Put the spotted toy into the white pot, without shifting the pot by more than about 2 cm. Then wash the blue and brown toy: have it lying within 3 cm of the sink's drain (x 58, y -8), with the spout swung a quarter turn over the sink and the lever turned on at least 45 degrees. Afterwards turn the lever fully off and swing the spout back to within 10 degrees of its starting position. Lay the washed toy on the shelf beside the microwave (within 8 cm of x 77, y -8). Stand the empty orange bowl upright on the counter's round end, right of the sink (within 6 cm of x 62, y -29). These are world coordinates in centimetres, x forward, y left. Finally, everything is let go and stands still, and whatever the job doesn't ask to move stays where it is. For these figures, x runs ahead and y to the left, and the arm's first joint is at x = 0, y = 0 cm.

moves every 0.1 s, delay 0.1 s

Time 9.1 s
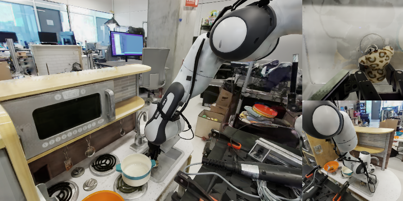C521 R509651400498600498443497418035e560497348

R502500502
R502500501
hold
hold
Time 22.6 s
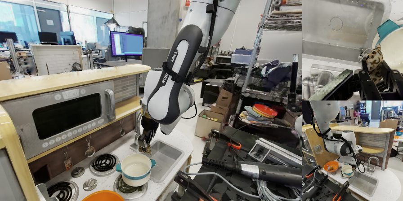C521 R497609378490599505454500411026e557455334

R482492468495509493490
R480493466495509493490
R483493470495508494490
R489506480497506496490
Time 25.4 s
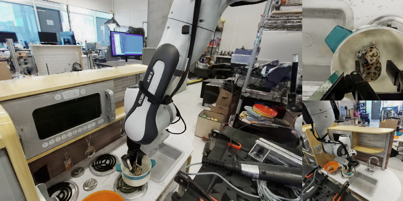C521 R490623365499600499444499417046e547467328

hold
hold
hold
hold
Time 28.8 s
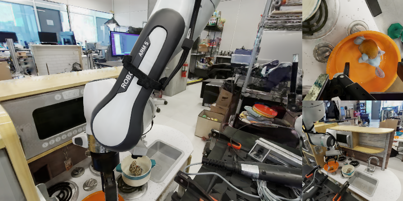C521 R475612322506598481539481410076e547460325

R500511503502498499500
R500509503502498499500
R499506503502498499500
R499504503502498500500
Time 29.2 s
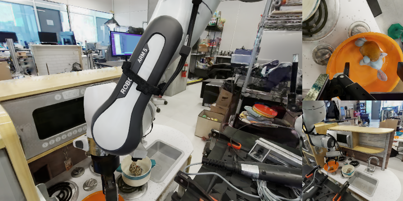C521 R475614322506598481539480410076e547462326

R500502503503498500500
R500502502503498499500
R500501502503498499500
hold
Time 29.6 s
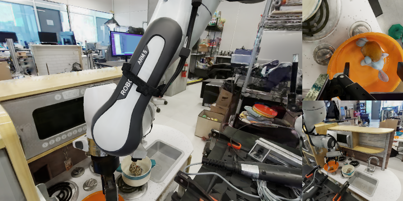C521 R474615322506598482540481410076e546463326

hold
hold
hold
hold
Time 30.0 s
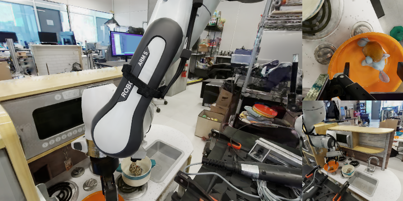C521 R474615323507598484541482410076e546463325

hold
hold
R502502502501494503500
R504505504503487507500
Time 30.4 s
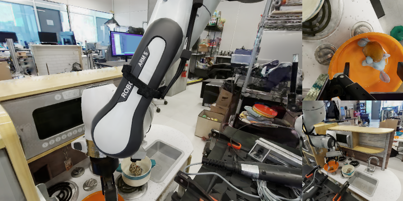C521 R474615323507598484541483410076e546463325

R503508502503488507500
R504510499501491506500
R504515497500495503500
R503519496500496503500
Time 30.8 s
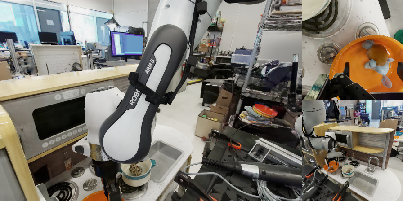C521 R475618324504599487548487413076e545465325

R501522496500497502500
R499523496500497503500
R497519497500497503500
R496516499500497503500
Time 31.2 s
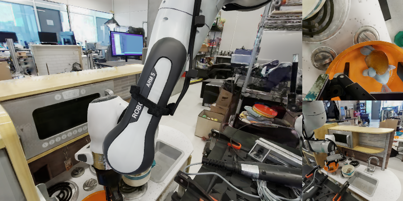C521 R476624322504599487549487414076e544468325

R496510500499498502500
R496507501499498502500
R496503501500498502460
R497501501500498502460
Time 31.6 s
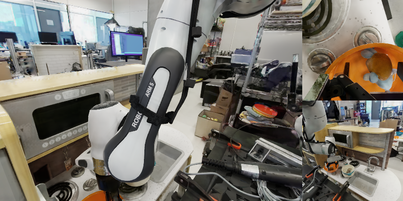C521 R476627322504599487549487414075e543471325

R497500501500498502460
R497500500499498502460
R498500500499498502460
R498500500499498502460
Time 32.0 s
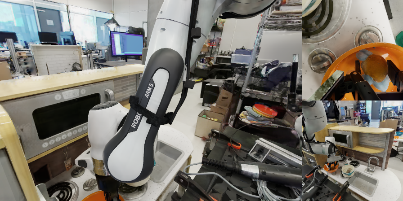C521 R476627322504599488550487414037e543471325

R499500500499499502464
R500500500499499501467
R501500500499500501467
R501500500499500500467
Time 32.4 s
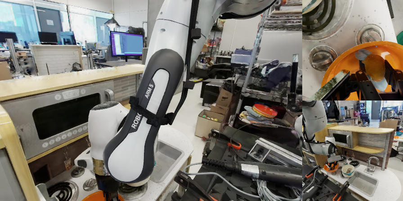C521 R475627322502599488551488415033e543471325

hold
R501499498
R501499497
R500499497
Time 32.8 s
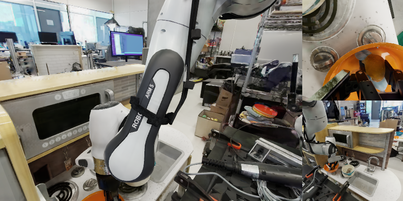C521 R475627323502599488551488415033e543471325

R502483497
R504466498
R507450499
R511437501
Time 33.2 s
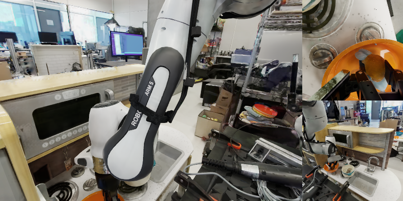C521 R474624322501599486551488415033e545468326

R515430501
R519428501
R519446500501500497490
R518464499501500497490
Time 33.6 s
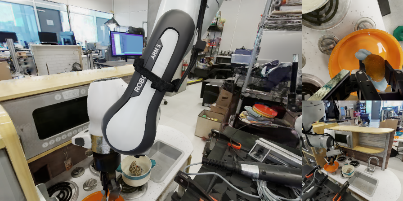C521 R474607323500599486551488415033e549457326

R516481498501499497490
R514491498501499497490
R511494498
R507494500
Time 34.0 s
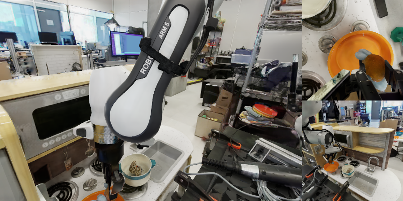C521 R477603322501599486551488415033e552452325

R504493502
R501494502
R500497502
hold
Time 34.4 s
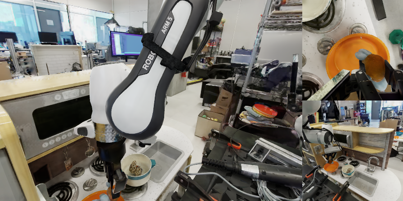C521 R478602322502599487551488415033e552450324

hold
R499503500
R499502500
R499502501
R499502500
R499502500
R498502500
R498502499
R498502500
R498502500
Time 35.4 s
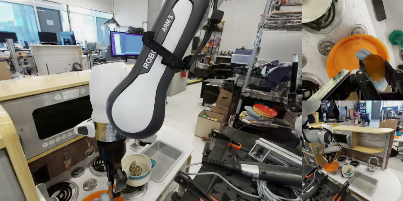C521 R479602322503599487552488415033e553450324

R498501500
R498501500
R506501513500504500490
R514500525500507500490
R522499536500510501490
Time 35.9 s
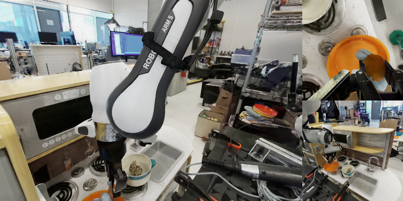C521 R480602325503599488549488414033e553450325

R519498530499508501490
R522496530499508501490
R524494530499508501490
R527492533499509502490
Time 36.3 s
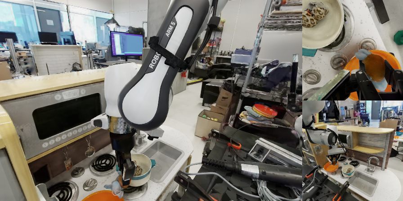C521 R484603334502599487541487410033e556450328

R522492525500506502490
R524491527500506502490
R525490529500507502490
R528490533500508502490
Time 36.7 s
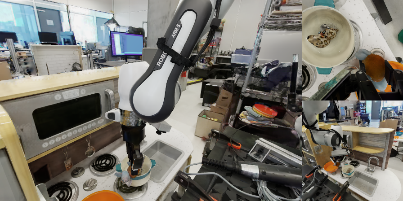C521 R491603344501599487532487406033e560449332

R523490526500505501490
R524490528500505501490
R525491529500506502490
R528491533500507502490
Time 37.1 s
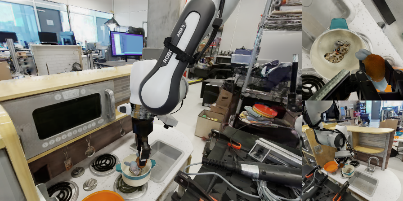C521 R497602354500599487523488403033e564448336

R523491525500505502490
R525491527500505502490
R525491528500506502490
R527491533500507501490
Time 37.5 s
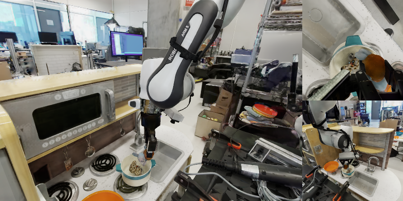C521 R503602364498599487514488402033e568447339

R522492525500505501490
R523493527500505501490
R523494529499506502490
R525495535499508502490
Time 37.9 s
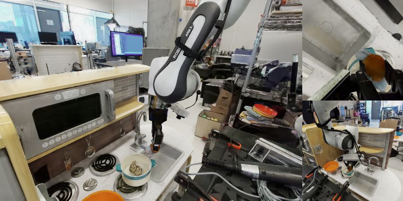C521 R509601372497599488507488401033e571446341

R519495528500505502490
R517503530500506501490
R514512530500507501490
R513519533499509501490
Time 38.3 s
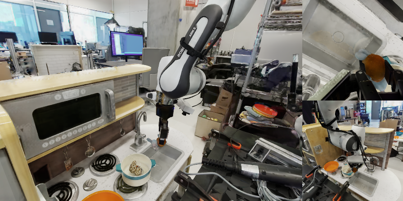C521 R516601381496599489498489401033e575447344

R508532531499509501490
R502542529499509501490
R497549525499509502490
R491553522499509502490
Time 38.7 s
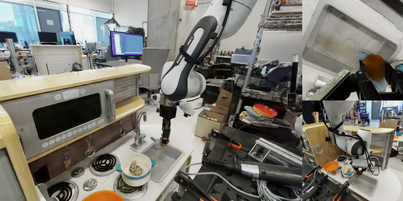C521 R520608389496599489489488401033e575453348

R488555520500508502490
R487555520500508502490
R488541516501506502490
R490542512501504502490
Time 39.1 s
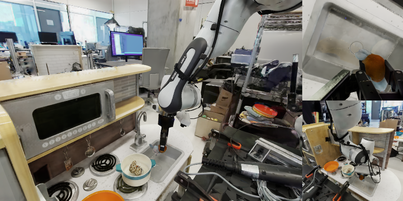C521 R518623394494599488480487403033e572467353

R492544509
R493543507
R494544506
R495544506
